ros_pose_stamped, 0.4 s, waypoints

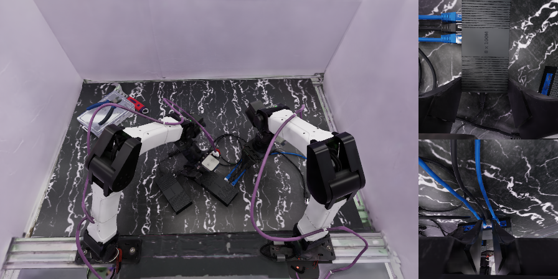R 272 -154 59, -6 7 -100, -83 -56 1, 14. L 244 -5 28, -48 -56 -67, -77 64 2, 65. Camera -117 -14 843, 53 -1 -84, -2 -100 0
right_pose: {position: {x: 0.2721, y: -0.1542, z: 0.0587}, orientation: {x: -0.882, y: 0.470, z: 0.042, w: 0.016}}
right_gripper: {position: 0.0139}
left_pose: {position: {x: 0.2440, y: -0.0046, z: 0.0278}, orientation: {x: 0.390, y: -0.828, z: 0.164, w: 0.369}}
left_gripper: {position: 0.0653}

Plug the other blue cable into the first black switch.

right_pose: {position: {x: 0.3106, y: -0.1775, z: 0.0462}, orientation: {x: -0.804, y: 0.595, z: 0.018, w: 0.000}}
right_gripper: {position: 0.0138}
left_pose: {position: {x: 0.2458, y: -0.0036, z: 0.0250}, orientation: {x: 0.398, y: -0.830, z: 0.158, w: 0.358}}
left_gripper: {position: 0.0398}
